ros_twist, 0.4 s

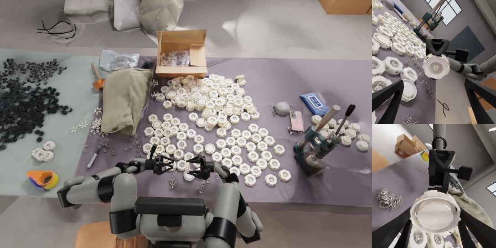R 317 -39 132, -1 100 -5, 68 4 73, 61. L 326 50 139, 6 -100 -1, -68 -4 73, 89. Camera -130 -44 1203, 56 2 -83, 4 -100 0

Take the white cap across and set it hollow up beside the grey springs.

right_twist: {linear: {x: 0.013, y: 0.047, z: 0.010}, angular: {x: 0.09, y: 0.14, z: 0.10}}
right_gripper: {position: 0.049}
left_twist: {linear: {x: 0.011, y: -0.056, z: 0.008}, angular: {x: 0.00, y: -0.01, z: -0.01}}
left_gripper: {position: 0.089}
